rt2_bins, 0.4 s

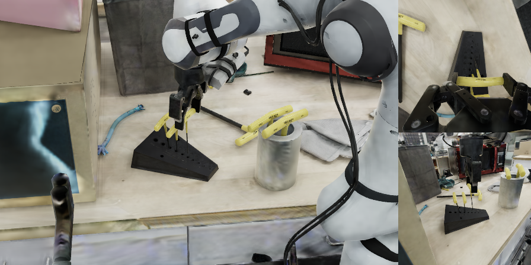R 430 302 148, -1 6 -100, -83 56 4, 79. Camera -706 421 996, 78 -10 -61, -13 -99 0

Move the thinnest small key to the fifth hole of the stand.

0 129 130 122 129 127 128 142
